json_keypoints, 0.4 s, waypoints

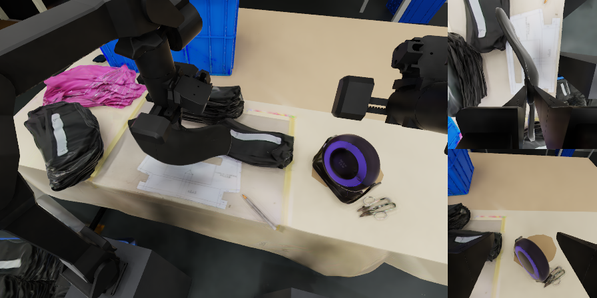R 354 -231 276, 76 -1 -64, 0 -100 1, 86. L 298 148 194, 7 -2 -100, -100 6 -7, 7. Camera 11 -30 543, 57 14 -81, 23 -97 -1
{"right": {"points": [262.0, -230.1, 353.4, 353.5, -177.9, 275.3, 353.9, -283.8, 276.7]}, "left": {"points": [289.7, 149.4, 313.9, 285.0, 148.3, 193.2, 311.8, 146.8, 195.2]}}

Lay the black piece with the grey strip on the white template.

{"right": {"points": [262.0, -230.1, 353.4, 353.5, -177.9, 275.3, 353.9, -283.8, 276.8]}, "left": {"points": [365.4, 139.6, 269.4, 355.5, 145.8, 149.5, 372.9, 136.0, 149.2]}}
